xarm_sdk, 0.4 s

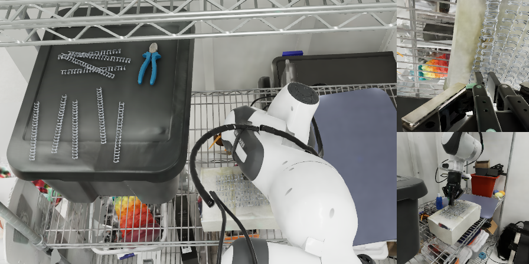R 662 -60 134, -6 29 -96, -98 -20 0, 12. Camera 149 -4 1150, 54 7 -84, 4 -100 -6
arm.set_servo_cartesian([662.2, -60.2, 134.1, 179.9, 16.9, -78.5])
arm.set_gripper_position(115)

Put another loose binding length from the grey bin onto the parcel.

arm.set_servo_cartesian([659.5, -59.9, 135.2, 179.9, 16.9, -78.5])
arm.set_gripper_position(308)
